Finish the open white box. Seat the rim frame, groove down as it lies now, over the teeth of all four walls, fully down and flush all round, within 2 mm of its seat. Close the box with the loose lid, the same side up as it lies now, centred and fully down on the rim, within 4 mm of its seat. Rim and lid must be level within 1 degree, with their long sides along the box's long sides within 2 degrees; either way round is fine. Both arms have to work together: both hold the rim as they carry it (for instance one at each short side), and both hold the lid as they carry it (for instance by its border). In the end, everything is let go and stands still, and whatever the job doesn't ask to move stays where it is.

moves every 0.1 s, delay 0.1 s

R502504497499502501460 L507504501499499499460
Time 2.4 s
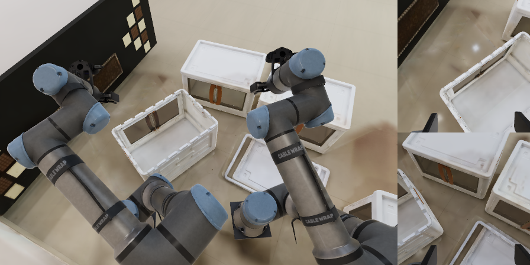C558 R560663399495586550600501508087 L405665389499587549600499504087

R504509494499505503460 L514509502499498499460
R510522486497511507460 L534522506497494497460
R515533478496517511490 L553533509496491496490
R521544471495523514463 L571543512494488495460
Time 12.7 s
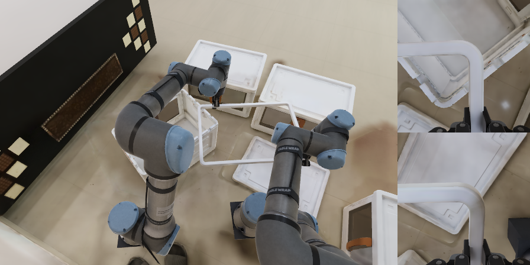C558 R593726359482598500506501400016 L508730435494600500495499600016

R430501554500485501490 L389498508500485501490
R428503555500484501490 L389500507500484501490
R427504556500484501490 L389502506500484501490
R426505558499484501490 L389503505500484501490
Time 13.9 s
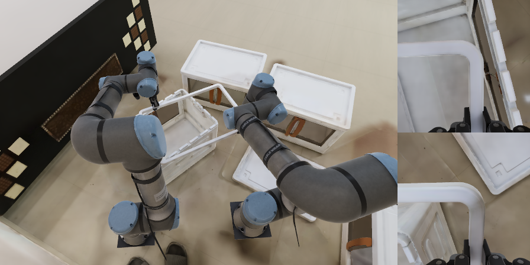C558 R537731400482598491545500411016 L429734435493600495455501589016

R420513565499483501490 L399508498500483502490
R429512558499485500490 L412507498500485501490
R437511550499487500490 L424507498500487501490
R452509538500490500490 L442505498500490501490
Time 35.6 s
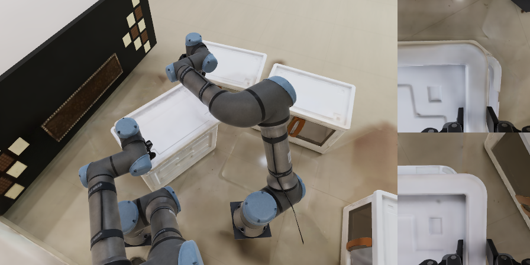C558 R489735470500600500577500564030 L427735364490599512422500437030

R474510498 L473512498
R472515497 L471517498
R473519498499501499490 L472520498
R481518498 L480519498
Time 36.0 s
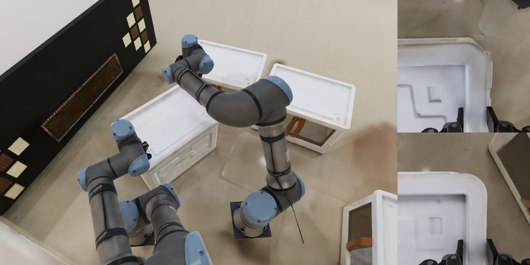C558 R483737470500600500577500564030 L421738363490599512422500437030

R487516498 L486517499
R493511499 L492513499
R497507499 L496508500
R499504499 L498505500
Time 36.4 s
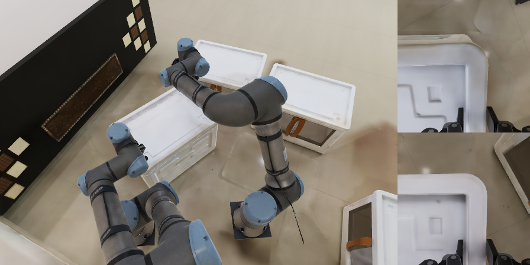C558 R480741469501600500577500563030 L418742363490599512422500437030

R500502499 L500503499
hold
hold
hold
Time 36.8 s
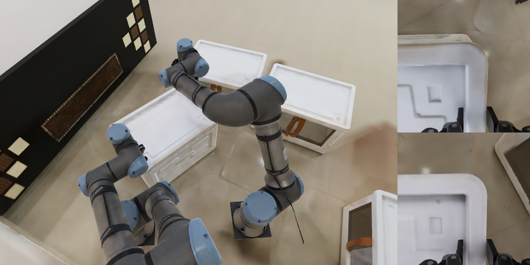C558 R480741469501600500577500564030 L418742363490599512422500437030

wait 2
R501501499 L500501500
R501502499 L500502500
R501503499 L500503500
R501504499 L500504500
R502505499 L500505500
R502505499 L500505499
R502505499 L500505499
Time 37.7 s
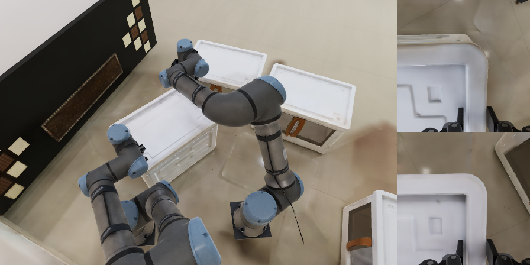C558 R479742470501600500577500563030 L418743363490599512422500437030

R501504499 L500504499
R501504499 L500504499
R501504499 L500505500
R502505499 L500505500
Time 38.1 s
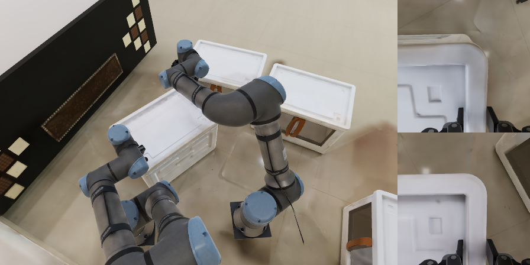C558 R479743470501600500577500563030 L418744363490599512422500437030

R502505499 L501505500
R502505499 L501505499
R502504498 L501504499
R502504498 L500504499
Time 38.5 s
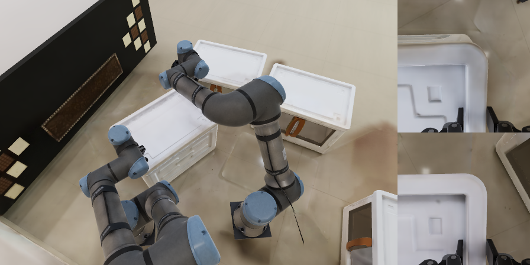C558 R479744470501600500577500563030 L418745363490599512422500437030

R502504499 L500504499
R502505499 L500505500
R501505499 L500505500
R501505499 L500505500
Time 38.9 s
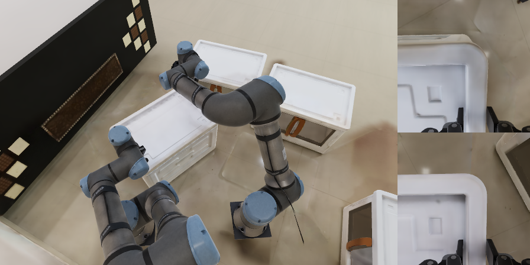C558 R479745470501600500577500563030 L418746363490599512422500437030

R502505499 L500505500
R502504498 L500504499
R502504498 L500504499
R502504498 L500504499
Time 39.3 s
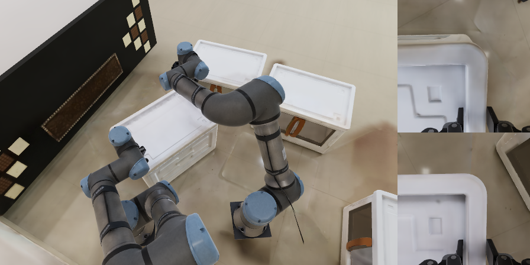C558 R479746470501600500577500563030 L418747363490599512422500437030

R502505499 L500504500
R501505499 L500505500
R501505499 L500505500
R501505499 L501505499
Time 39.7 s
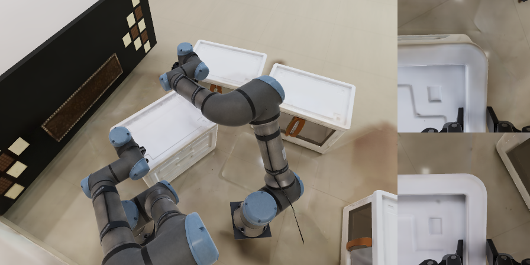C558 R479747470501600500577500563030 L417747363490599512422500437030

R500500500 L500500500
L500500500500500500490
L500499499
L501498499
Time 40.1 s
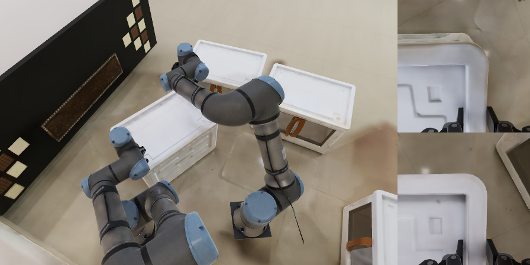C558 R479747470501600500577499563030 L417747363490599512422500437030

L501498499
hold
hold
hold
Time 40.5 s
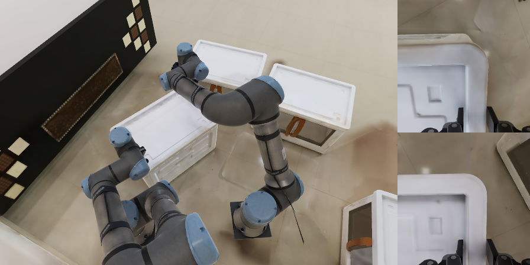C558 R479747470501600499577500563030 L417747363490599512422500437030

hold
R501500499 L501499499
R502500498 L501499499
R502500498 L501499499
R502500498
R502500499
R502499499
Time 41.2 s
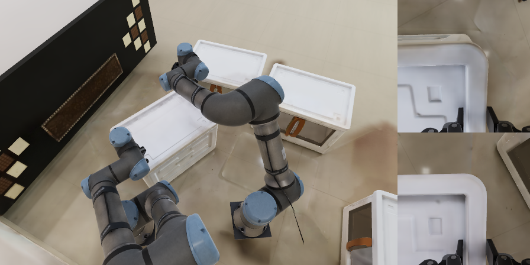C558 R479747470501600499577500563030 L418747363490599512422500437030

R502499499
hold
hold
hold
hold
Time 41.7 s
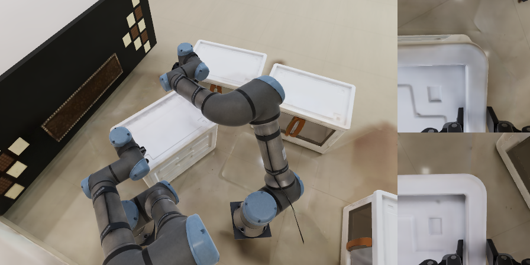C558 R480747469501600500578500563030 L418747363490599512422500437030

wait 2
R499501500501499500520 L500501500500500500520
R499501500501499500520 L500501500500500500520
R499501500501499500520 L500501500500500500520
R500500500500499500520 L500501500500500500520
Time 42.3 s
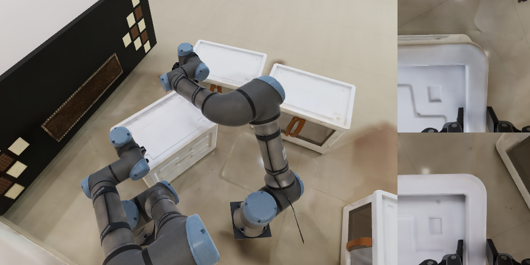C558 R480747469501600500577499563034 L418747363490599512422500437030

R499500500500500500516 L501501499500500500519
L501501499
hold
hold
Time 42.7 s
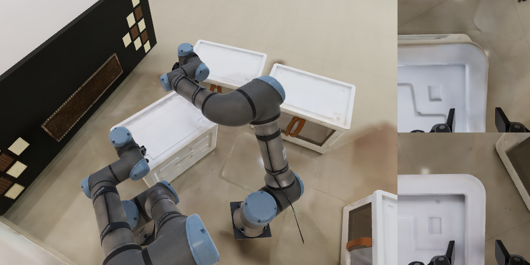C558 R480747469501600500577499564050 L418747363490599512422500437050

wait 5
R501494500 L500493500
R501488500 L500486500
R501468499500500500509 L499466501500500500509
R501449500500500500510 L499448501500500500509
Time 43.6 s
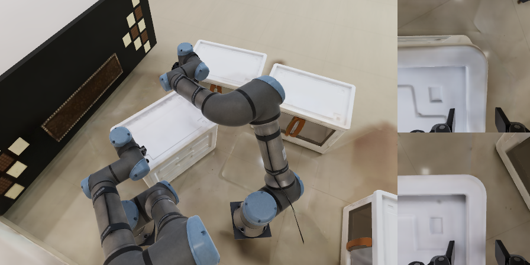C558 R480746469501600500577499563050 L418745363490599512422500437050

R501433500500500500519 L499434501500500500519
R501423500500500500519 L499425501500500500519
R501427499500500500520 L500428500500500500523
R501432499500500500518 L500434500500500500519
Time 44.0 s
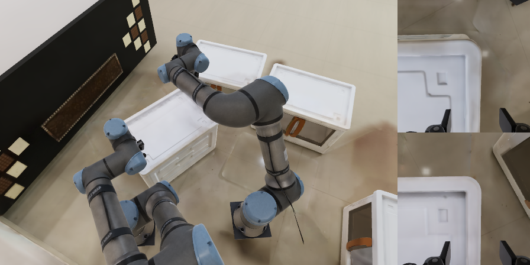C558 R480730469501600500577500563067 L418730363490599512422500437065

R501447499501500500520 L500448500501500500522
R501459499501500500519 L500460500501500500519
R501473500501500500511 L500474500501500500514
R501483500501500500509 L500484501500500500510
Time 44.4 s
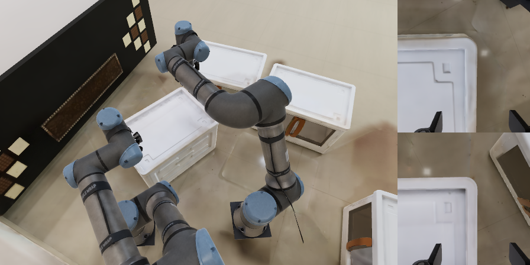C558 R480718469501600500578499563086 L418718363490599512422500437083

R500490500 L500491501
R500494500 L500495501
R500496500 L500498501
R500497500
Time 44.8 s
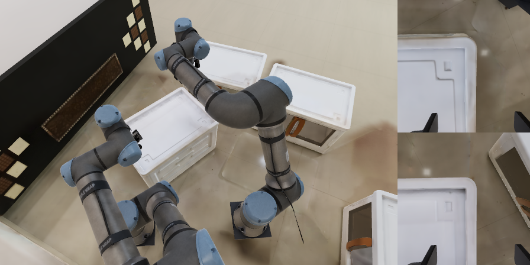C558 R480716469501600500578499563087 L418716363490599512422500437087

R501498500
hold
hold
hold
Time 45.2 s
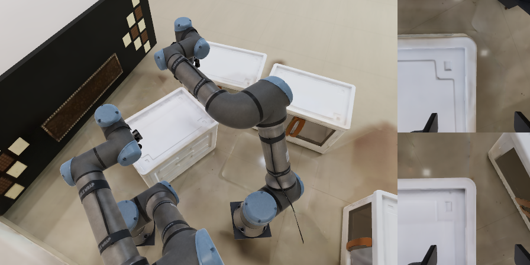C558 R480716469501600501578499563087 L418716363490599512422500437087

hold
hold
hold
hold
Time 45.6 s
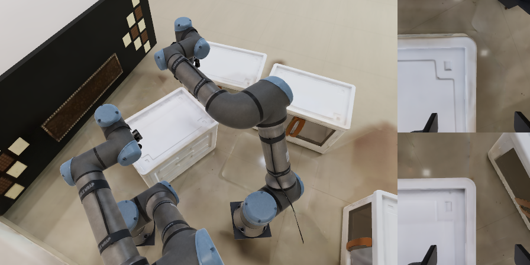C558 R480716469501600501578499563087 L418716363490599512422500437087

hold
hold
hold
hold
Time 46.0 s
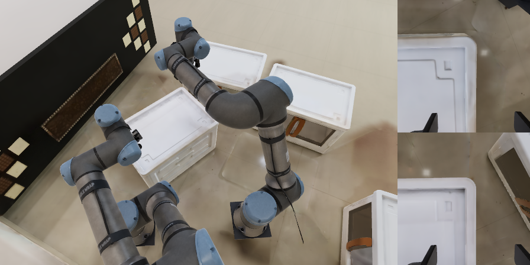C558 R480716469501600501577499563087 L418716363490599512422500437087

hold
hold
hold
hold
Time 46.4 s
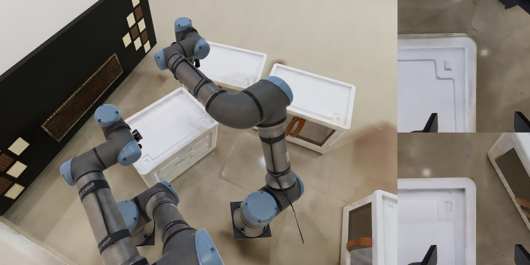C558 R480716469501600501578499563087 L418716363490599512422500437087

done
